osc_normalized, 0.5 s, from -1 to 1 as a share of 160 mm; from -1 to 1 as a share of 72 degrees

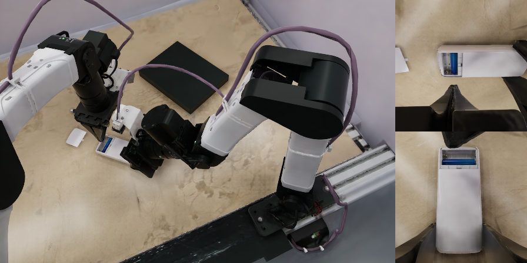R 264 -32 21, 59 60 -55, 72 -69 1, 54. L 325 30 65, 3 -2 -100, -68 -73 -1, 0. Camera -133 -23 731, 48 -20 -86, -41 -91 -1

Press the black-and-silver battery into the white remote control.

[0.000, 0.000, 0.000, 0.000, 0.000, 0.000, 0.73, 0.346, 0.082, 0.092, 0.004, -0.029, -0.378, 0.70]
